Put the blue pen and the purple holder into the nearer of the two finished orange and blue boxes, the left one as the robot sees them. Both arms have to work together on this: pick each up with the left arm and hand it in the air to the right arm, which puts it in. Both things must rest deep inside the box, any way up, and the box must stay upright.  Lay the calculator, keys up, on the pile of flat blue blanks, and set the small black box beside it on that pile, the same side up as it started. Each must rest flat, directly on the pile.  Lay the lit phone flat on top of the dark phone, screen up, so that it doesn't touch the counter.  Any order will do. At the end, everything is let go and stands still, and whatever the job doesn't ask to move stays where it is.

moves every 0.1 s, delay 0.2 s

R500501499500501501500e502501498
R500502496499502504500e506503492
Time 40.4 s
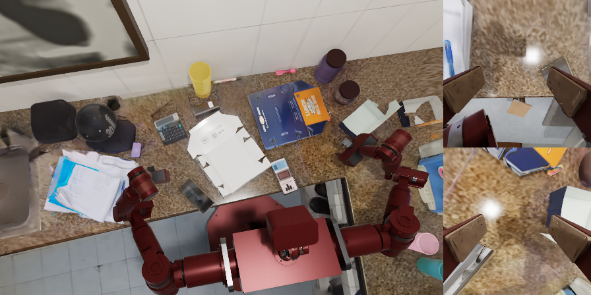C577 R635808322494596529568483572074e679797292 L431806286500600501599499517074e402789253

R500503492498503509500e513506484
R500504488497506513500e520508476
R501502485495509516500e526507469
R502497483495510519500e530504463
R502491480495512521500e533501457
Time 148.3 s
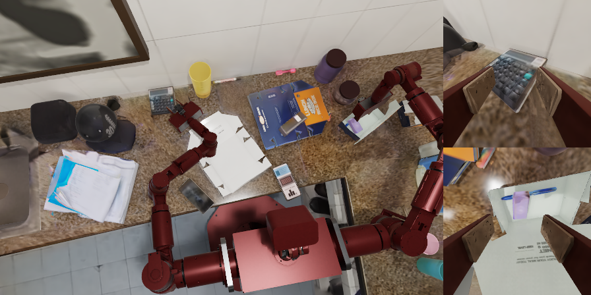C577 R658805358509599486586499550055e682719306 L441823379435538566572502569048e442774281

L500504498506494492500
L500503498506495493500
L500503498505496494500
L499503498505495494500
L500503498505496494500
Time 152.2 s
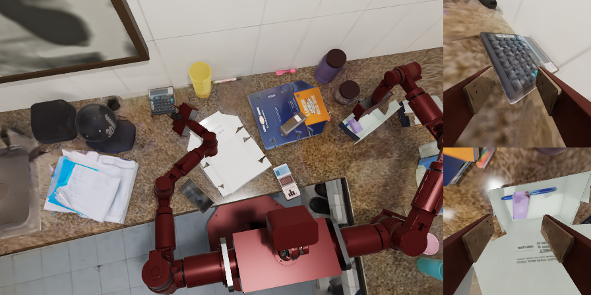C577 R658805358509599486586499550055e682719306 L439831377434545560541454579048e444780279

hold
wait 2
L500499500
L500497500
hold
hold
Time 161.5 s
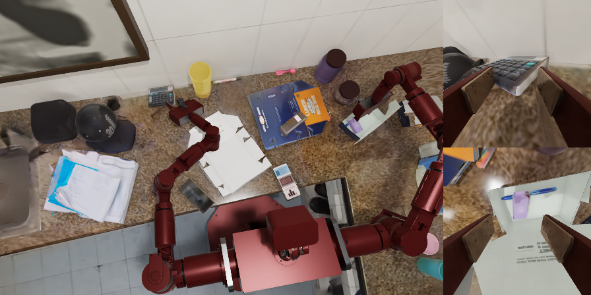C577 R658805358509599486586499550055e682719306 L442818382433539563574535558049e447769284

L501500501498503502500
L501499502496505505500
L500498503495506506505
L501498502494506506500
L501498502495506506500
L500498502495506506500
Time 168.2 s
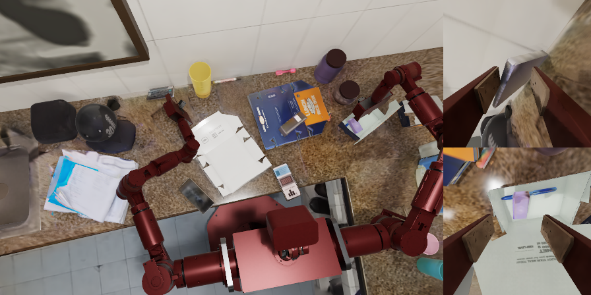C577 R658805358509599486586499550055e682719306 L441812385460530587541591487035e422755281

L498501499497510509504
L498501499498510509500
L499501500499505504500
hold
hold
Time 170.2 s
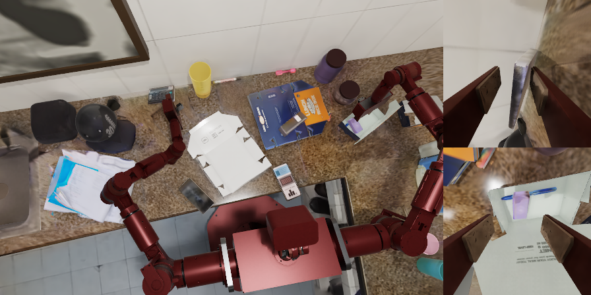C577 R658805358509599486586499550055e682719306 L440815385478540589517591463033e413747278

L497506500493504501500
L495511500488507502500
L497506501493504501500
L499500500499501500467
L500500500500500500467
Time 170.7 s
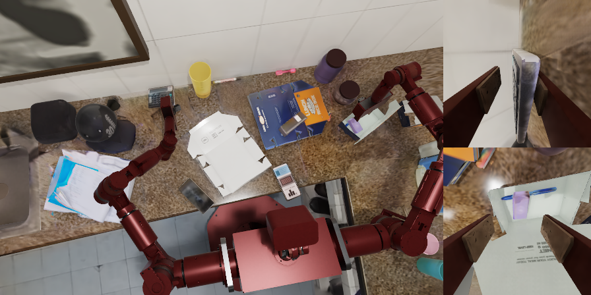C577 R658805358509599486586499550055e682719306 L437820385485555582510584446033e412740278

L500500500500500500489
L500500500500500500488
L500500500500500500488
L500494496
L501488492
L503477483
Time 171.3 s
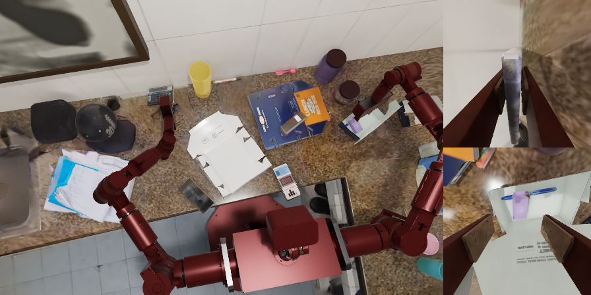C577 R658805358509599486586499550055e682719306 L437820385486555582509583445013e412738277

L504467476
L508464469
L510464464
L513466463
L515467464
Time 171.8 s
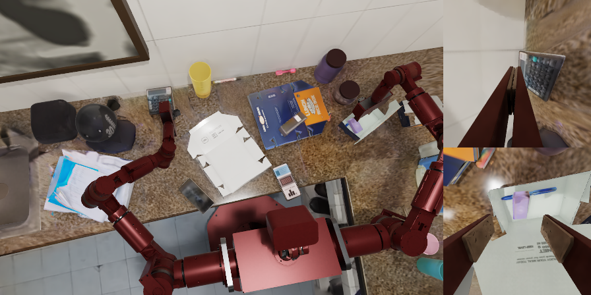C577 R658805358509599486586499550055e682719306 L440806372486556582509583445000e406728272

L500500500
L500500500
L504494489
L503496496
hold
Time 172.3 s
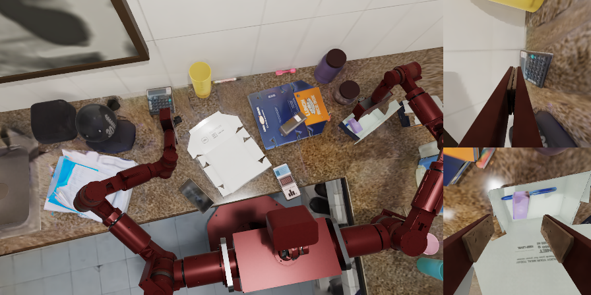C577 R658805358509599486586499550055e682719306 L443798363485555582510583445000e402722268

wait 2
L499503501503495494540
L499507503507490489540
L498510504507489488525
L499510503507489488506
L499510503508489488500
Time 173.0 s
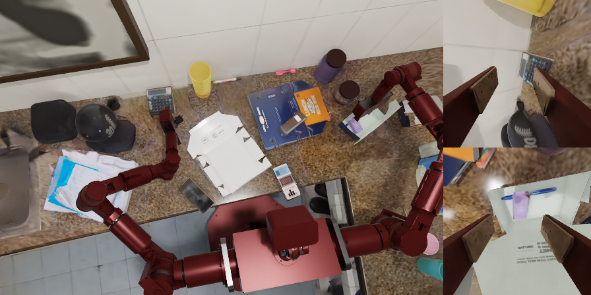C577 R658805358509599486586499550055e682719306 L444799363483552584524585453043e402726269

L498510503508489488500
L498510503507488487500
L499509503507489488500
L499509503507489488500e504528503
L499510503507489488500e505528503
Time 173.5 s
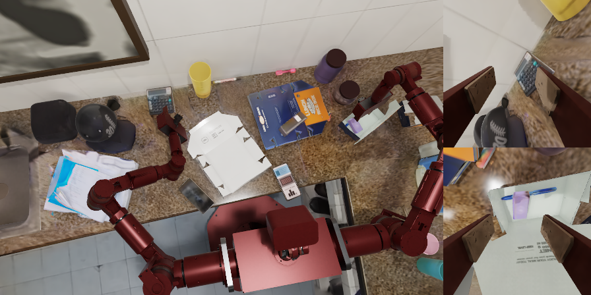C577 R658805358509599486586499550055e682719306 L442803365476544587553580474046e403740271

L499511503508489488500
L499510503508489488500
L499509503507489488500
L499509503507489488500
L499510503507489488500
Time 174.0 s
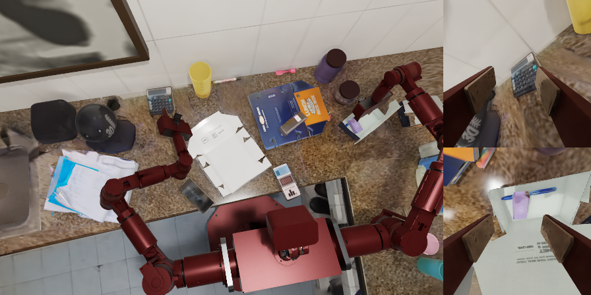C577 R658805358509599486586499550055e682719306 L441808367467538586575567499046e407752273

L499510503508488487500
L500509503508488487500
L500509503507489488500
L499510503507489488500
L499510503507489488500
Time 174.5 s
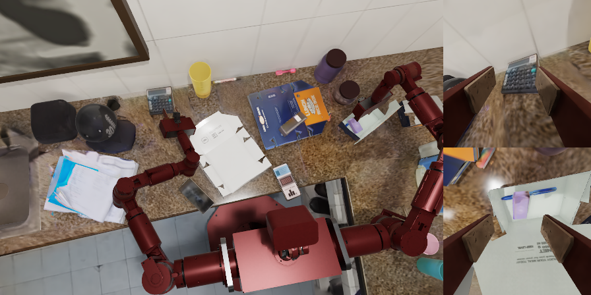C577 R658805358509599486586499550055e682719306 L440812369457535583586544526046e413762275

L499510503507489488500
L499509503508489488500
L498509503508489488500
L499510503507489488500
L500510503507489488500
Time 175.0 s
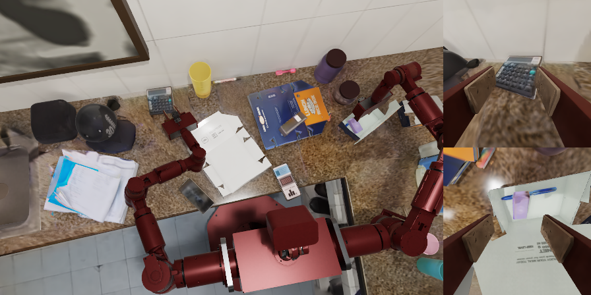C577 R658805358509599486586499550055e682719306 L439817371448534578585518549046e421770277

L499509503507489488500
L500505501504494493500
L500505501504494494500
L499507502505492491500
L500506502504493492500
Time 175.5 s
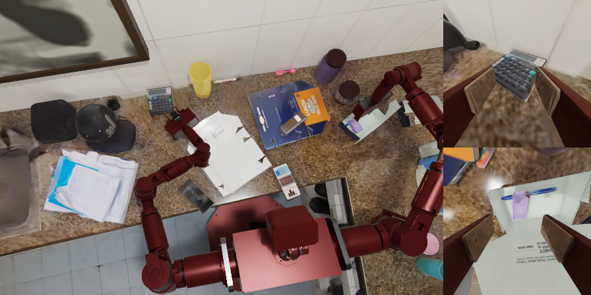C577 R658805358509599486586499550055e682719306 L439821373441536572576494565046e427775277

L500505502504494493500
L500505502504494493500
L499505501504494494500
L500505501503495495500
L500504501503496495500
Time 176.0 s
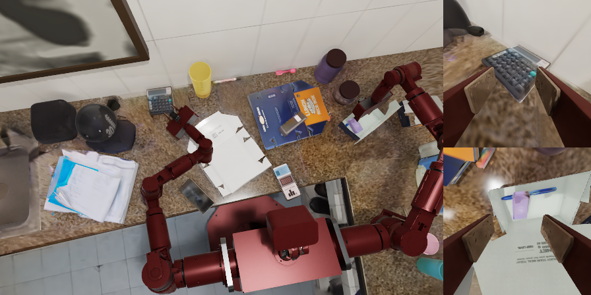C577 R658805358509599486586499550055e682719306 L438824374437539567565478573046e432777278

L500503501503496495500
L500503501503496496500
L500503501502496496500
L500503501502497496500
L500503501502497497500
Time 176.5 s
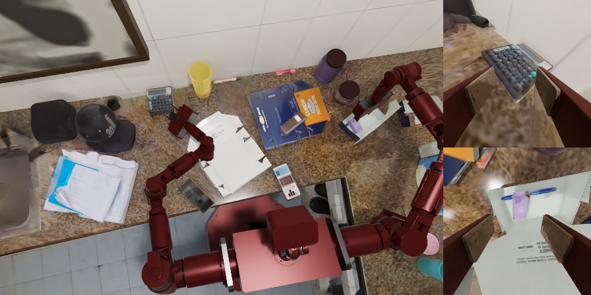C577 R658805358509599486586499550055e682719306 L438826374435541564556468576046e436779278

L500502501501498498500
L500502501501498498500
L499502500502497497500
L500502500502497497500
L500503501502498497500
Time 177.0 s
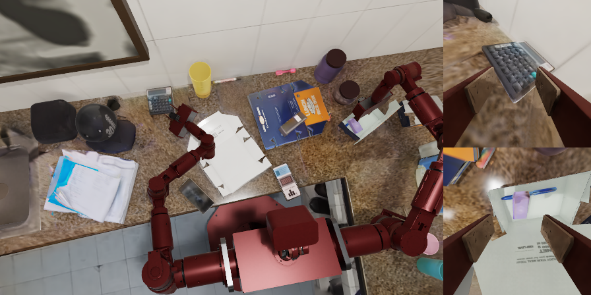C577 R658805358509599486586499550055e682719306 L437827375434543562550463578046e438779278

L500503501502498497500
L500502501501497497500
L500502501501497497500
L500502501502497497500
L500502500502498498500
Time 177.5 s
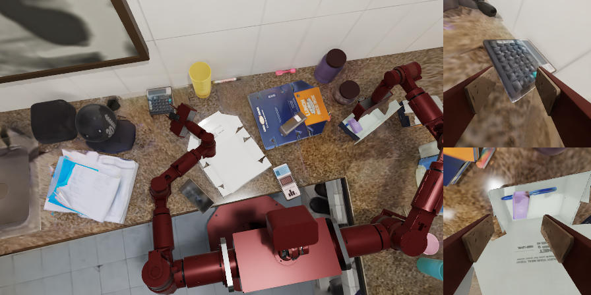C577 R658805358509599486586499550055e682719306 L437828375434544560544457579046e440780278

hold
hold
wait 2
L500500501
L500501502
L500501502
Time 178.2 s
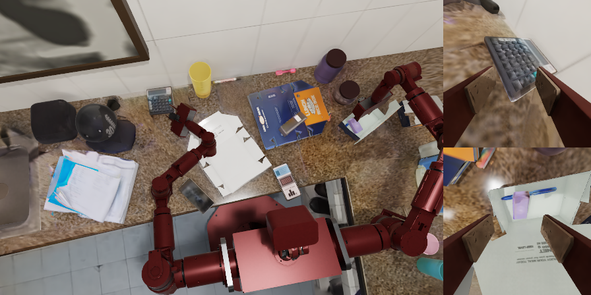C577 R658805358509599486586499550055e682719306 L437829375433545560540455579046e441780278

L500501502
L500502502
L500502502
hold
L500501500
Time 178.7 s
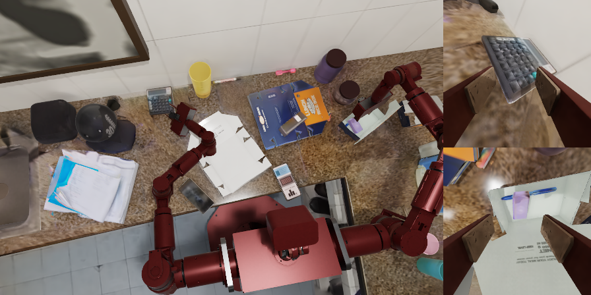C577 R658805358509599486586499550055e682719306 L437829376433545560540454579046e442780278

L500502500
L500503500
L500503500
hold
L500501500
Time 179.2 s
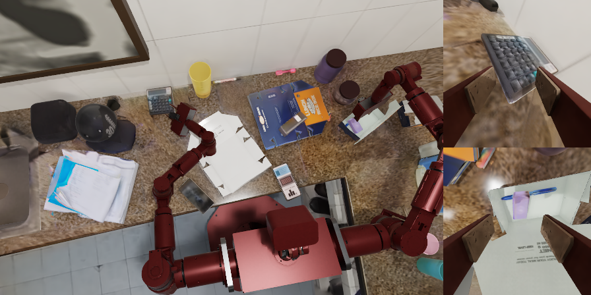C577 R658805358509599486586499550055e682719306 L437830376434545560540455579046e442781278

L500502500
L500503500
L500503500
L500500500
hold
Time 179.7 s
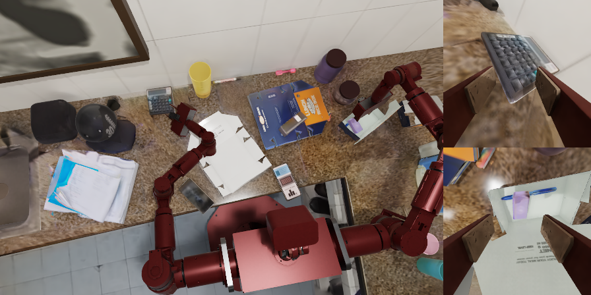C577 R658805358509599486586499550055e682719306 L437831376433545560541455579046e443781278

hold
hold
L500499500
L500497500
L500498500
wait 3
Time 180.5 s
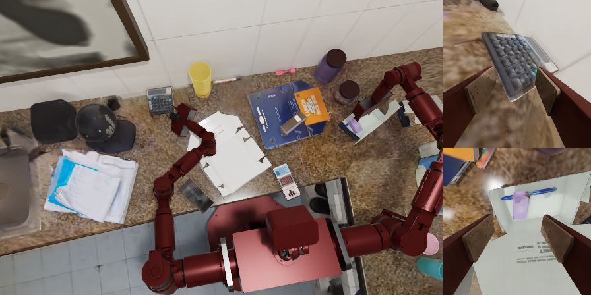C577 R658805358509599486586499550055e682719306 L437831376434545560541455579046e443781278

L500500501
L499500502
L500500503
L500500503
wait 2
L500500501
L500500502
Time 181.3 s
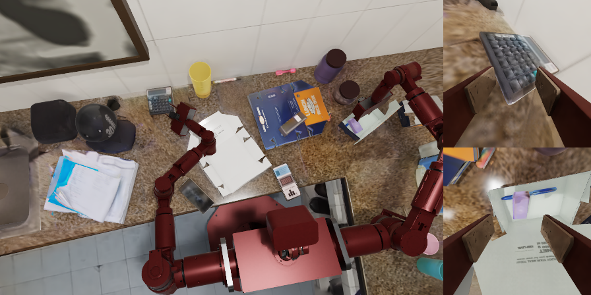C577 R658805358509599486586499550055e682719306 L437831377433545560540455580046e444781278

hold
L500500501
L500500501
L499500501
L499500502
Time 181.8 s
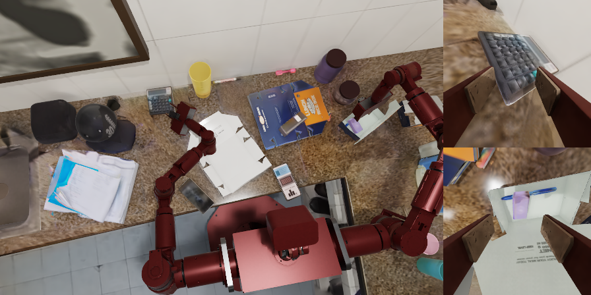C577 R658805358509599486586499550055e682719306 L437831378434545560540455579046e444781278

hold
L500500501
L500500502
hold
hold
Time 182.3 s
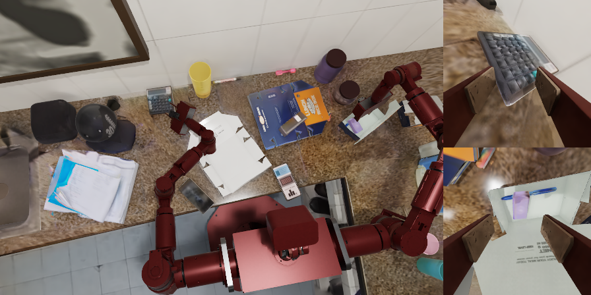C577 R658805358509599486586499550055e682719306 L437831378434545560540455579046e445780278

L500500501
L499500502
L500500500
L500500500
hold
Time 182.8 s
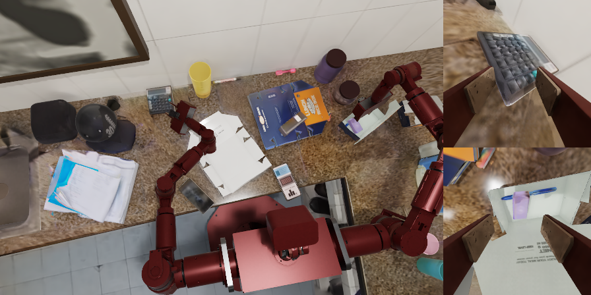C577 R658805358509599486586499550055e682719306 L437831379433545559540455580047e445780279

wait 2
L500500502
L501500503
L501499503499501500500
L501498502
L501497502499501500500
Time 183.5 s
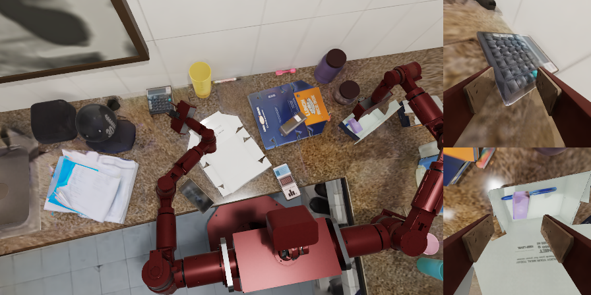C577 R658805358509599486586499550055e682719306 L437831379433545559541456580048e446780279

L501496503498502501500
L501495503498502501500
L500494503498501501500
L501494502497502502500
L501494502497502502500
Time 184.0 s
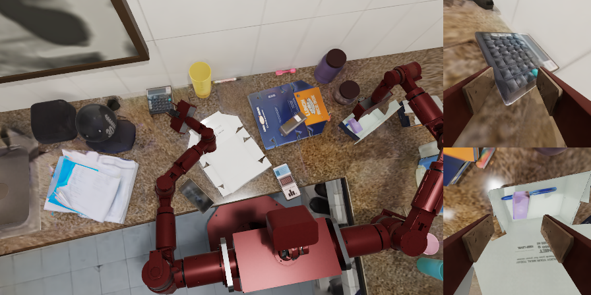C577 R658805358509599486586499550055e682719306 L437830379434548558543460581049e445779279

L501496503
L501498502
L500498502
L500498502
L501498502
